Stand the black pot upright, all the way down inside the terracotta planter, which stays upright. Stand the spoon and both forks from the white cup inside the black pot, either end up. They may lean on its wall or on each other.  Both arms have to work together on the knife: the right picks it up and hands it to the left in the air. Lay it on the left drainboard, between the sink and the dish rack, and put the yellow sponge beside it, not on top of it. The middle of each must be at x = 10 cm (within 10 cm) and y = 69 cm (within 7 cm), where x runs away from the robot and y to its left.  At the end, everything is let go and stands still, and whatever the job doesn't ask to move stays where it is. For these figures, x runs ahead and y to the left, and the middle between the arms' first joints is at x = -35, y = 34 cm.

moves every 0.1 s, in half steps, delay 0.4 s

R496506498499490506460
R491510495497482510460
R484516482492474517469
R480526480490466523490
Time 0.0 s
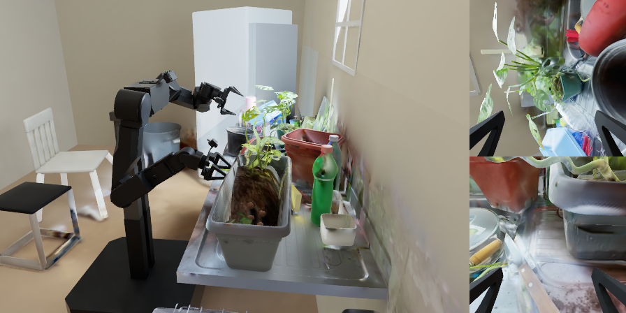C520 R493634565593534488487500401099e383661566 L505592682592538488462593502100e446595763

R475532476489462525500
R477538474489462529500
R479540472489468529500
R483534474491470525500
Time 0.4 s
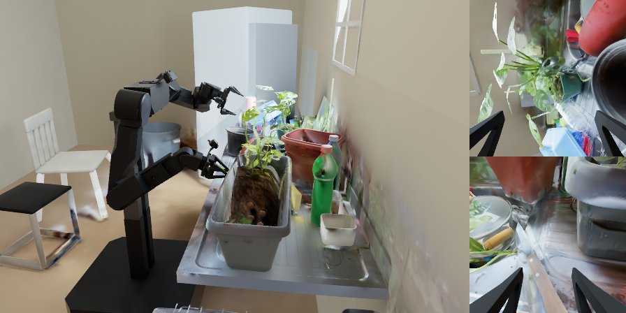C520 R491636567590542505505500400054e382658556 L505592682592538488462593502100e446595763

R490528477492474519500
R493524475492480517500
R496518484497486514500
R501510488497490508500
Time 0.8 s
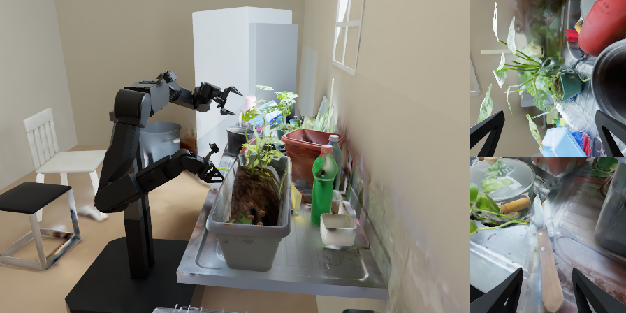C520 R486642566576558527534499406055e381648535 L505592682592538488462593502100e446595763

R503506494498494504500
R503504494
R506502495
R506502497
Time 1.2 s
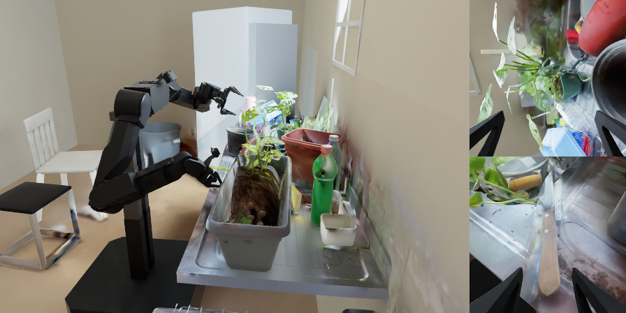C520 R483646564566567535547500412055e381641526 L505592682592538488462593502100e446595763

R506502497
R506502497
R504500496
hold
hold
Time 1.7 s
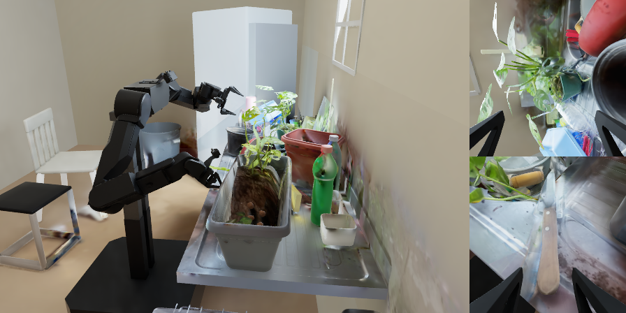C520 R483647563564568536549501413055e381640524 L505592682592538488462593502100e446595763

hold
hold
R500516500
R500532500
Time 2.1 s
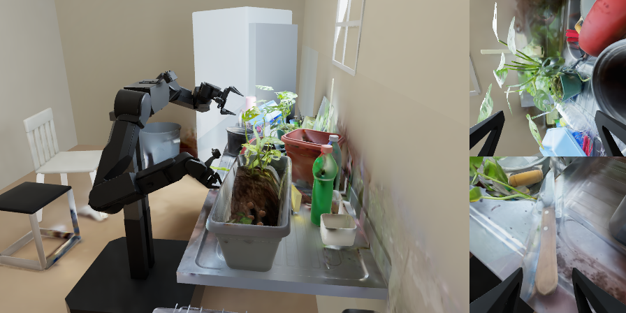C520 R483647563564568536549500413055e382640524 L505592682592538488462593502100e446595763

R498544498
R494546501
R490536505
R490524505
R492514505500502504460
R492514505500502504460
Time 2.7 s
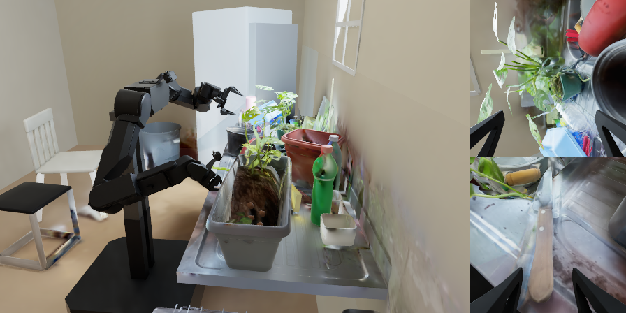C520 R485650562565567536549498413055e382640524 L505592682592538488462593502100e446595763

R492512503500502502460
R492512501500502502473
R492512501500502504474
R492512501500502504474
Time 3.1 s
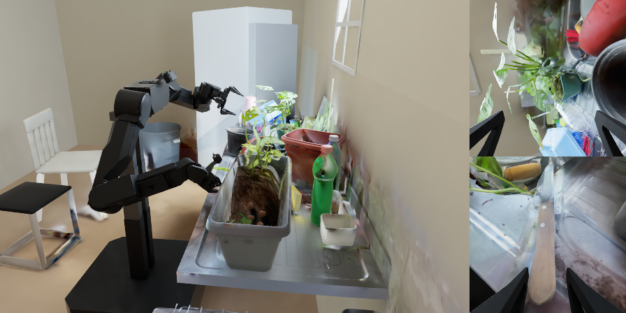C520 R485652563565567536550499413035e381640525 L505592682592538488462593502100e446595763

R492512501
R492512501
R492512501
R492512501
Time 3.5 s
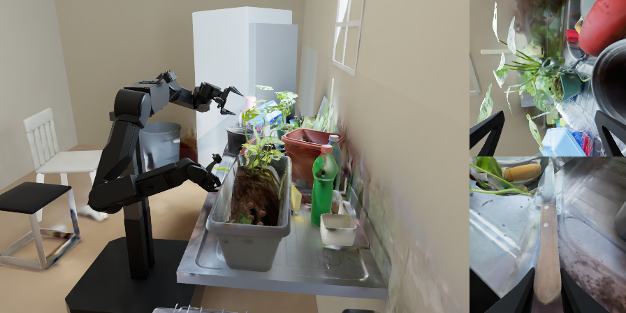C520 R485652563565567536549499413028e381641525 L505592682592538488462593502100e447595762

R492512501
R492512501
R492512501
R492512501
R488482499 L498506480495504513460
R484454498 L496510462490508523460
R492418521500484498490 L499508432483514534470
R504386542499468490490 L499516418479518544490e576480460
R528384572497450486490 L505514409477518547500e578470458
R532404597497440488490e636444439 L501518417481516550500
R533424605499438492490e650438452 L503518413479516548500
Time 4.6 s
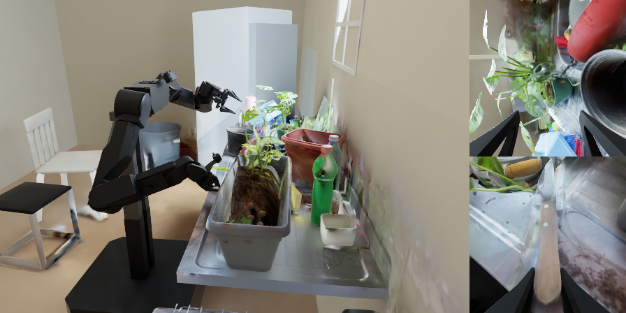C520 R482650563560570537549504413028e383640524 L502595678585549482450587501060e451595760

R532436591495438494490 L498520406477520551500e563488449
R538442591498442496490 L501518411479518552500e556476456
R540442594500446498490e654446514 L506516419483514550500
R533448587502454498490e634438514 L505518413479514548500
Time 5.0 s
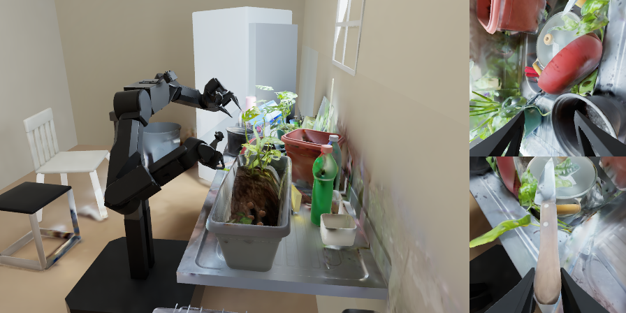C520 R485632579547567557576502435028e403633516 L500599661560571463423564497055e464592752

R529458563496462498490 L499522412481516548500e547496447
R523470544500472500490 L503520431484512542500e536484460
R517476543502478500490e562456512 L511516449491508533500
R508484519502490500490e531448489 L508506459490506523500
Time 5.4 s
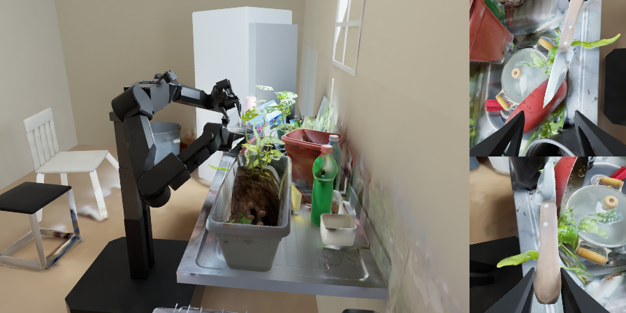C520 R491621598521568570596500471028e430624515 L498602643526579445405532502055e475592743

R506490499 L504508463494506517500
R503496490 L500506482497504510500e509492489
R500496496e501482490 L501506492e506488497
R500494498e501484492
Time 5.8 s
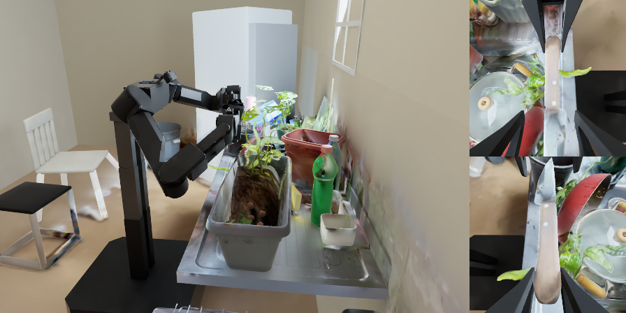C520 R494616607507567574599501490028e445616518 L497606630499576435401506508055e481592735

R501494494 L504494500
R502490498 L502494500
R500494500 L502494500
R500494500 L502496500
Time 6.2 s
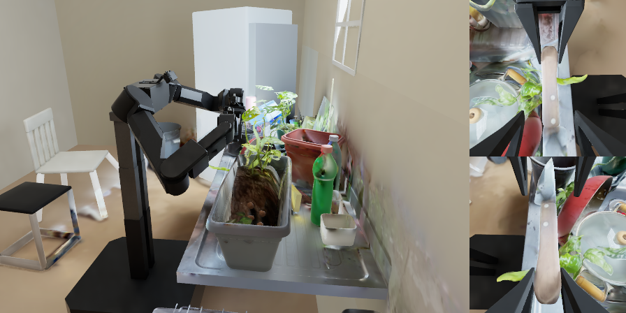C520 R494616607506568573600501491028e447612516 L497607626493575434401500511055e483592732

R500496500
hold
hold
hold
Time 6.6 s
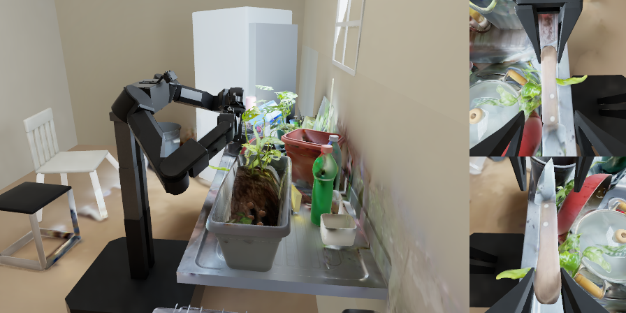C520 R494616607507568573600500490028e447611516 L497607626493574434401500511055e484592732

hold
L499522488
L496542476
L493556473
L485560467
L487548473
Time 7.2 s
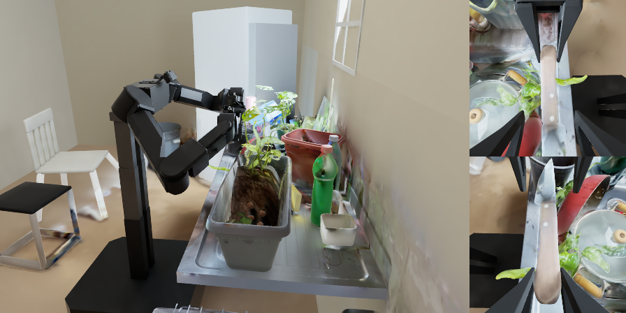C520 R495616607507568573600500490028e447611515 L497607626493574433401500511055e484592731

L492538477
L494524485
L493518491
L496514496500500502460
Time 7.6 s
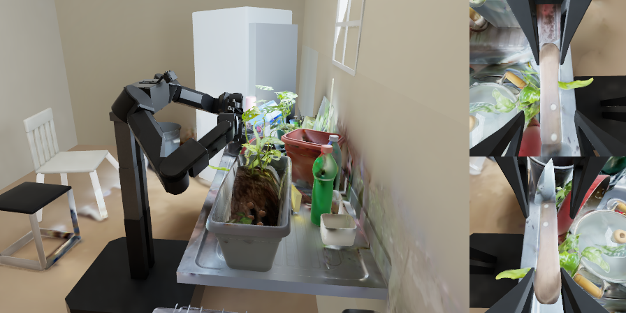C520 R495615607507568573600500490028e447611515 L496614622494574433401501511055e485595729

L496512496500500502460
L496512496500500502460
L496510496500500502476
L496508498500500502477
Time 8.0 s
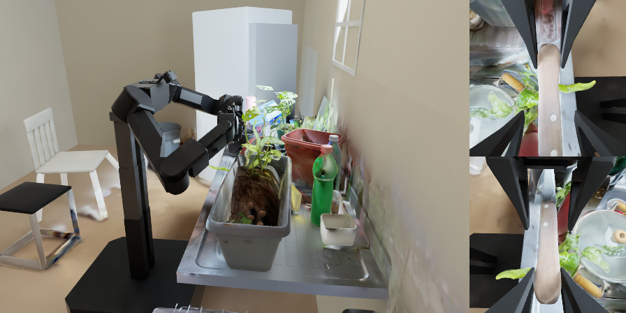C520 R495615607507568573600500490028e447610515 L496616620493574433401501511048e485597727

L498506498500500502477
L498504498
L498504498
L498504498
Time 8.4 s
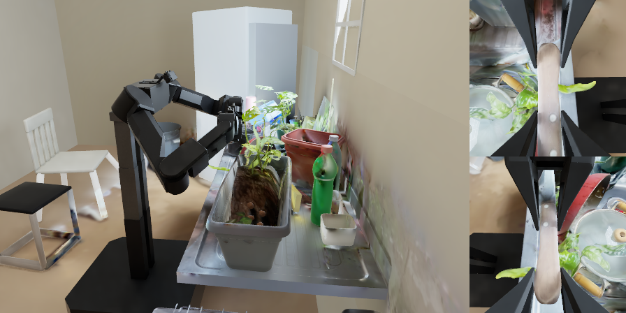C520 R495616606507569572600500490028e447610515 L496617619493574433401501511025e485598726

L498504498
L498504498
L498504498
L498504498
L498504498
R500498500500500500520 L498504500
R500498500500500500520 L498504500
R500498500500500500518 L498504500
R500504498 L502494500
R500504498 L504490502
R500504498 L504490502
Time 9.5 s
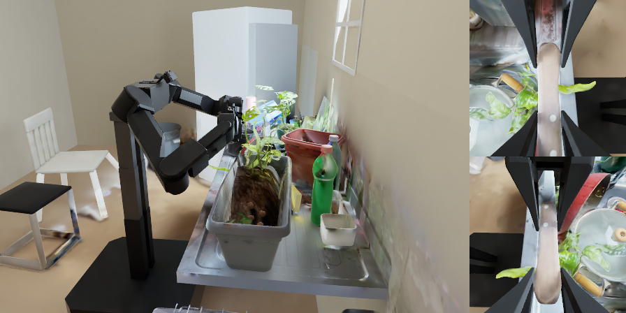C520 R495616606507568573600500490036e447610515 L496618619493574433401500511025e485598726

L502494500
R499492488 L502494502
R497480476 L502494502
R500470466e488448467 L507488529502494498490
R502466460e486436461 L512482559502488498490
R498480466494502499500 L517476603504478498490
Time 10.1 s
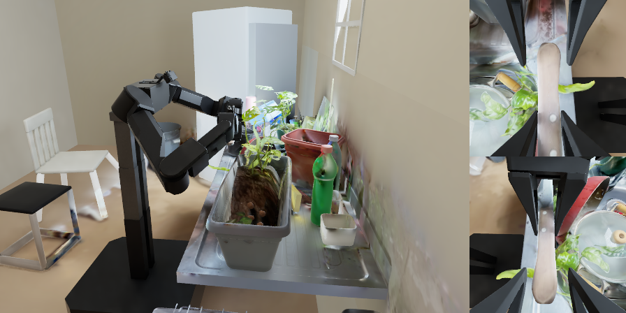C520 R494615607507568573600500491046e446609515 L495619619492574434401499511025e484599727

R496492480 L520474633506472499490
R495502492 L519478641504466500490
R497504494e497470488 L520482637502462500490
R498506496e499470488 L520492635500456502490
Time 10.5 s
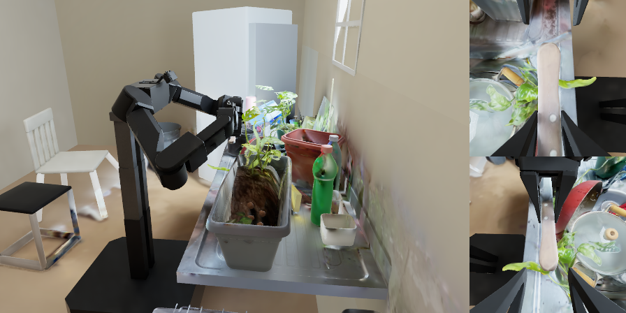C520 R494608601508567574599499490046e445602510 L497617625496575434400499505025e481597732

R499508492494500501500 L522502634500452504490
R500508496 L522506636499450506490
R500508498 L526506634499446506490
R500506500 L528508634499442506490
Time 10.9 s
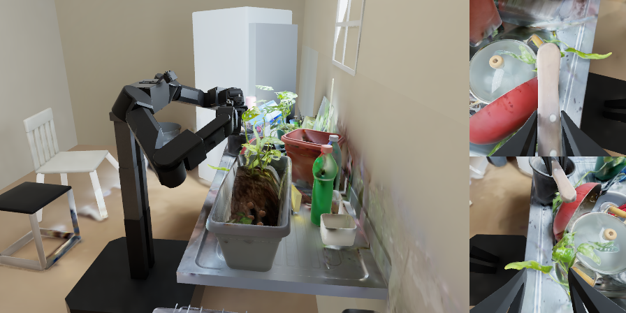C520 R494607600508567574600500490046e444599509 L504612652514576437402501480025e466589752

R500504500 L527506628499442506490
Re499482494 L527510626501440506490
Re499480494 L529514622499440506490
R503500494 L534540613499442506490
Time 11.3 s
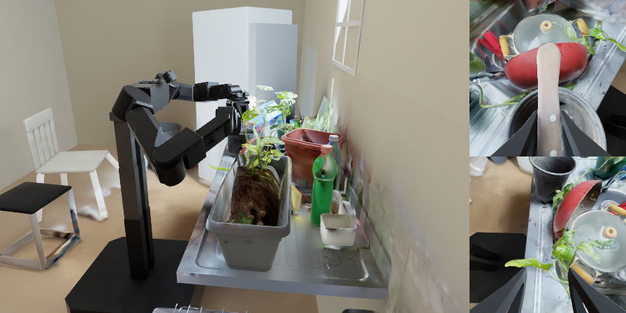C520 R494607599507568573600499491046e444597508 L512611678536576445417499444025e447582765

R502500498 L542564610501442508490
R506494523498512502493 L545602582503448510490
R509488547494520503493 L544628552505456508490
R499474589492522501500 L534636502503468510490e559586472
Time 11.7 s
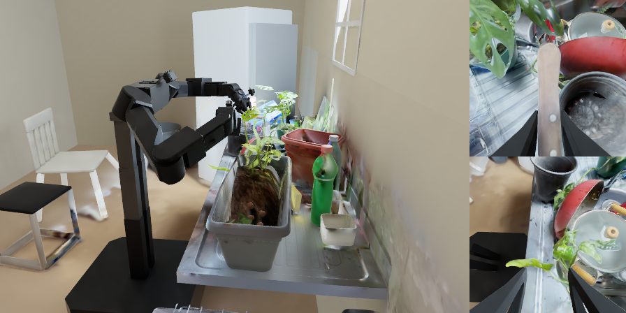C520 R493607600507568573600500491046e444595507 L520612701555575463447496415025e435575770

R497466621490528499500 L526632479503474512490e563594465
R490466638490528501500 L518602478501480508490
R491470640490528503500 L513578489502484504490
R498488637491530507500e620448626 L502568500503490506490
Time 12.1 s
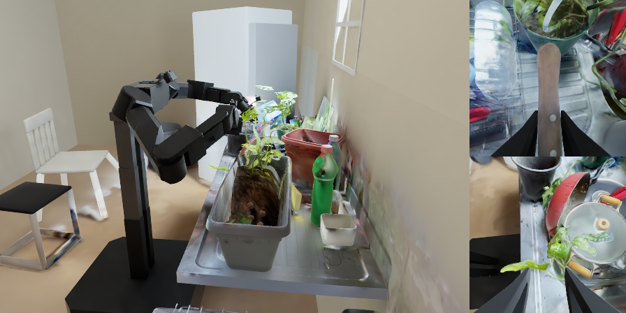C520 R498607602516571568597503474038e448595510 L530627718563576487482499402025e438580769

R504502634493530509500e609434637 L495568507503496506490
R518524619491530511500 L492562505
R526542616494532519500 L490558503
R539558601496534523500 L490542501
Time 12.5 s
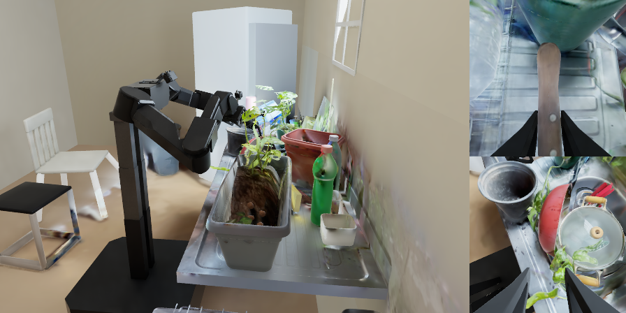C520 R501602625531577555584505446038e467593528 L535644714563578496495499400025e447593763

R540562590498530522500e534488611 L492526501
R538554570498528518500e521486588 L492516501500500504525
R536546553494524515500 L492516503500500504525
R529526543499518508500 L486492501500500504522
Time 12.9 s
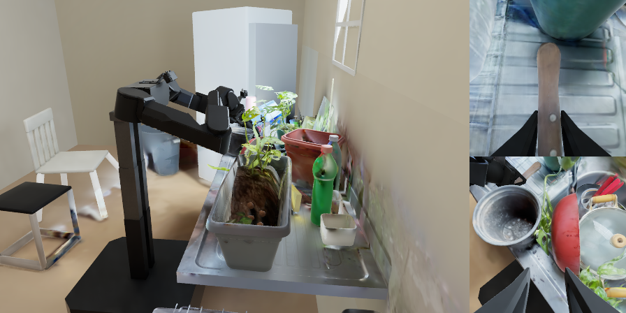C520 R504606648535582545568511427038e484586554 L535652714562578498497499400025e448596761

R521524532499512506500 L482468504500500504505
R512518515498506502500e504486520 L472428503500504498500
R505516508e503482510 L465390510501506494500
R502510500 L454374521499510492500
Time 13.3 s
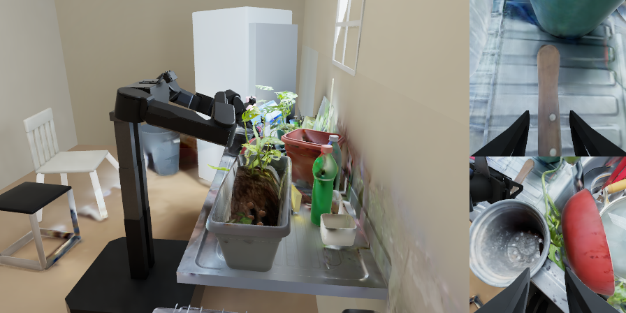C520 R510615661531587539552519417038e488586570 L535653714562579498497499400046e448596762

R506496499 L446380518499514490500
R504500500 L440396520501514490500
R504502500 L441406516499514492500
R504502500 L449424513501512494500
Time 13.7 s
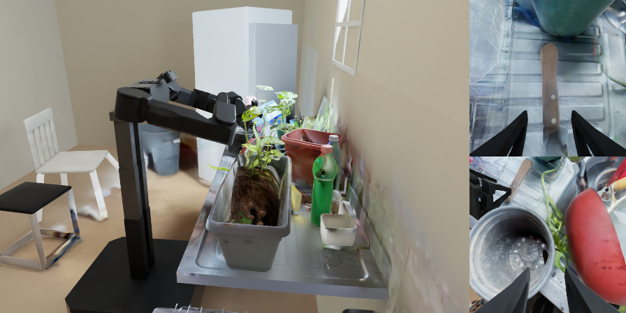C520 R511618664530587538549520415038e489585575 L529641715560580496495499400048e443590765

L455438515502510496500
Re502484500 L466458506500508498500
Re502482500 L475466509
R504496498 L484482502
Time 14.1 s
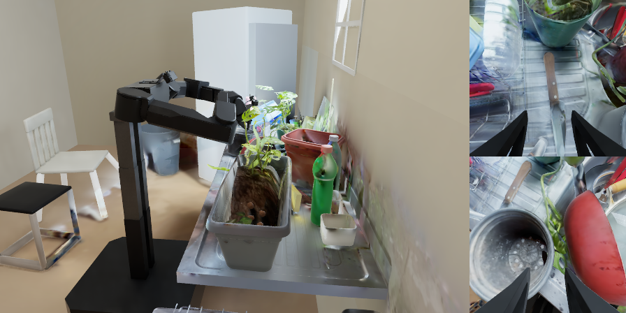C520 R512618664531587538549520415038e489584575 L519622719564576490486499401048e430574771

L490492499
L494496497
L494496497
L494496497
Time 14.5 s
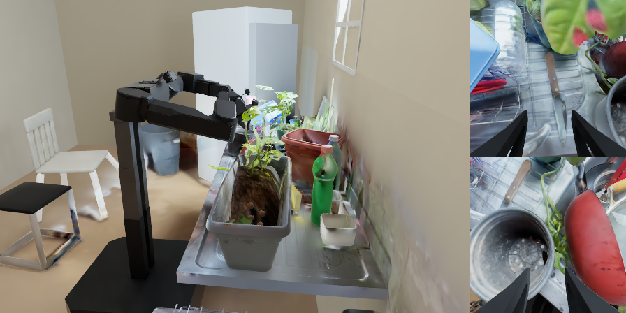C520 R512618664531588537549519415038e489582575 L514614721565575488482499402048e423566772

L494496497
L494496501
L498496502
hold
hold
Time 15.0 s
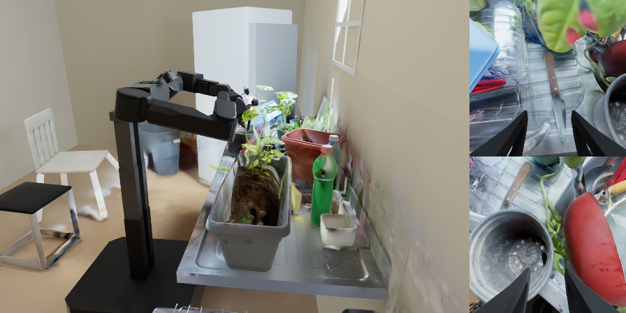C520 R512617664531587538549519415038e489582575 L514614721565575487482499402048e422565772

hold
R504524500
R506548501
R510562503
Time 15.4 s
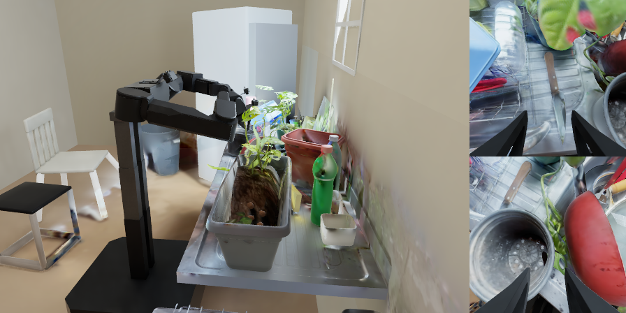C520 R512618664531587538549519415038e489583575 L513614721565575488482499402048e422565772

R513566507
R517548508
R515536508
R505522510
R499514508
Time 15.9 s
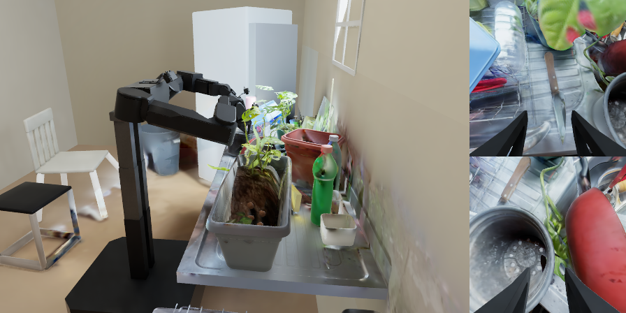C520 R513625665531587538550519415038e489586575 L513614721565575488482500402048e422565772

R499506506500500500462
R501506506500500500462
R499506506500500500477
R498506504500500500494
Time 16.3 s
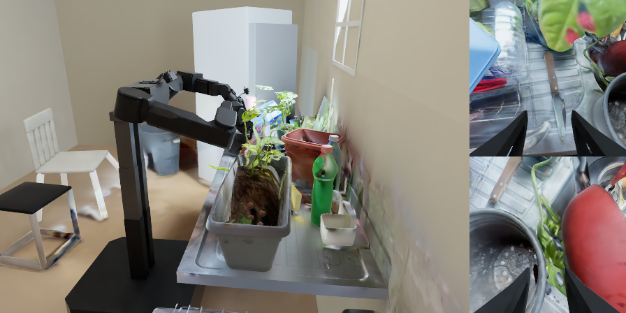C520 R515630666531588537548519415038e488590576 L513613721565575488482500402048e422565772

R498506504500500502494
R498506502500500502494
R498506502
R498506500
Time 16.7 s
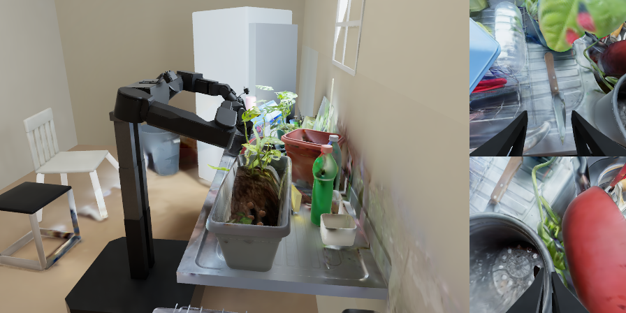C520 R516630666531587537548519415007e488590576 L513613721565575488482500402048e422565772

R498506500
R498506500
R498506500
R498506500
R498506500
R498506500
R494476499
R487448495
R487406487502502498494
R486372483503502494494
R493360456503512490494
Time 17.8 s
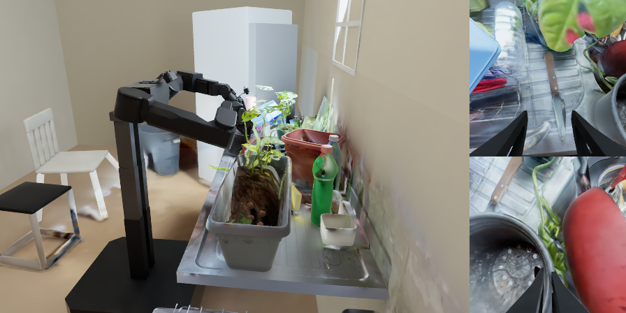C520 R516630666531588537548519414007e488589577 L513613721565575488482500402048e422565772

R494372428501522490494
R500386401499528492494
R501388395499530490494
R503390395499530490494
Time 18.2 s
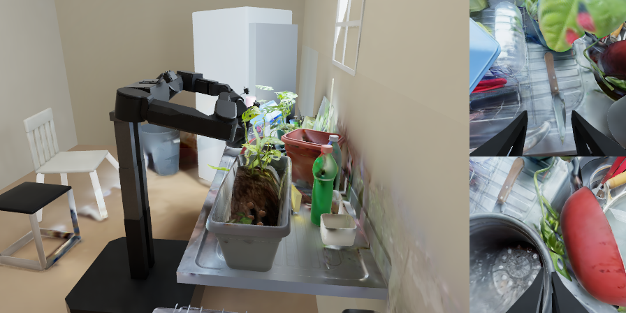C520 R513617663531589534543519412007e489580575 L513613721565575488482500402048e422565772

R505392393499528492494
R520402387497530492494
R532408384495532492494e446396425
R542422381495536492494e445406433
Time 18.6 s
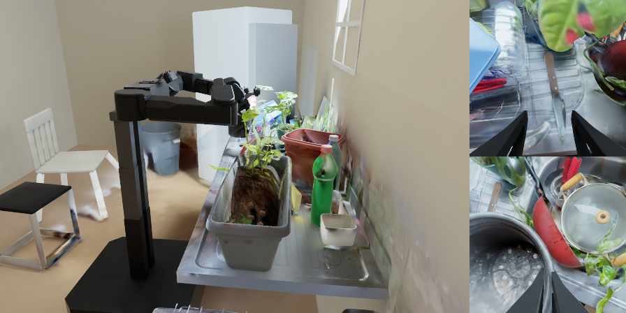C520 R513599645539589524523516404007e487563566 L513613721565575488482500402048e422565772

R560420377495540488494
R572438378497544492494
R580450379497546492494
R586458384497546494494
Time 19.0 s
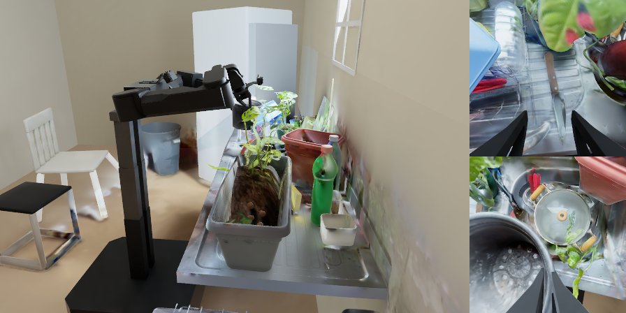C520 R516584624544589513503513401007e480546553 L513613721565575488482500402048e422565772

R590460382497546494494e477460494
R594460384497542492494e484466504
R595460386497540494494
R594470402497532494494
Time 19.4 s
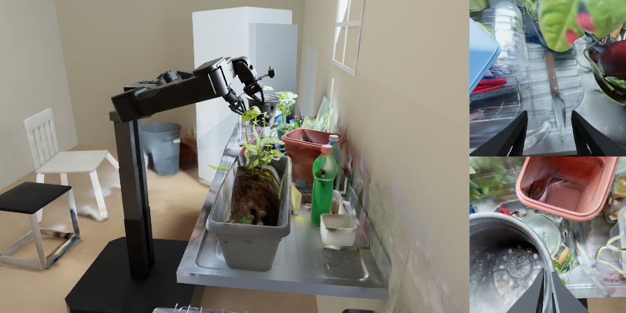C520 R530575603549587497477510403007e474536546 L513613721565575488482500402048e422565772

R592478418497524494494
R584490453500512496494
R579502464502508498494
R559510470502508500494
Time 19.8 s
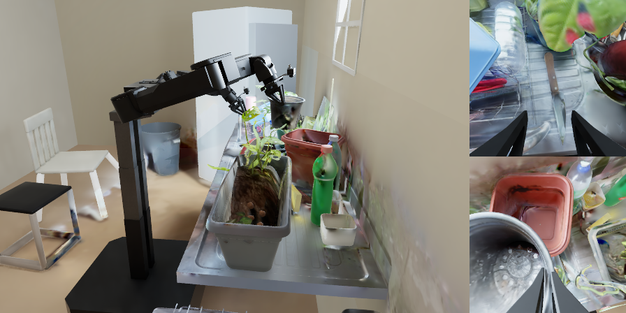C520 R548572583547586483454508411007e473533548 L513613721565575488482500402048e422565772

R543504473502508500494
R522492484
R509490491
R502492496
